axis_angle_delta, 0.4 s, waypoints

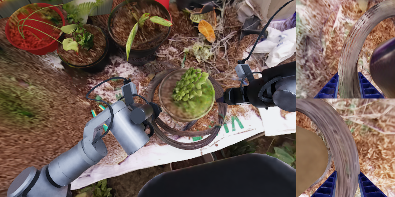R 363 -301 54, 36 31 -88, -5 -94 -35, 37. L 383 -27 52, 41 -30 -86, 5 -94 34, 36. Camera 146 29 810, 35 -8 -93, -22 -98 0

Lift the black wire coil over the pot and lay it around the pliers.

right position: 0.5 1.5 1.0; rotation: 0.83 -0.50 0.25 1.6; gripper: 3.0
left position: 0.0 -1.4 1.4; rotation: -0.84 -0.31 -0.44 2.0; gripper: 3.0
